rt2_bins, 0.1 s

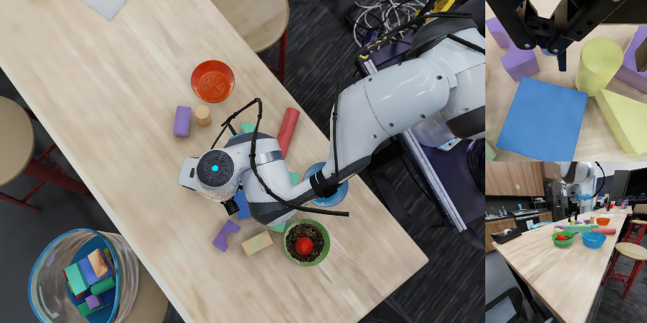R 642 -86 69, 0 -1 -100, 1 -100 1, 69. Camera 668 71 1243, -9 -17 -98, -88 47 0

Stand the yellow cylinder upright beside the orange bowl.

0 128 128 128 127 128 129 168
